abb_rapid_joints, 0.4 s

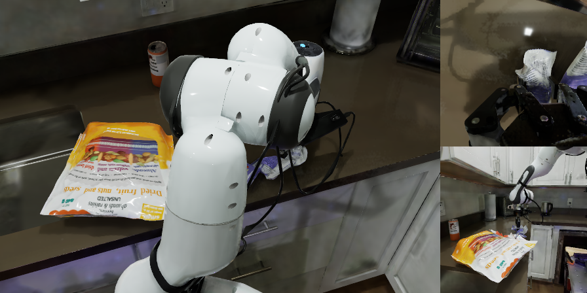R joints -24 24 -5 -119 6 143 -58, 514 -285 20, 0 1 -100, -44 90 1, 41. Camera -316 -5 1047, 64 -7 -76, -12 -99 0
MoveAbsJ [-23.9,24.5,-5.0,-119.3,5.7,143.2,-58.4], vmax, fine, tool0;
g_MoveTo 41.2;

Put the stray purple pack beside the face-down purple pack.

MoveAbsJ [-24.0,24.7,-5.0,-119.3,5.1,143.4,-58.4], vmax, fine, tool0;
g_MoveTo 1.3;
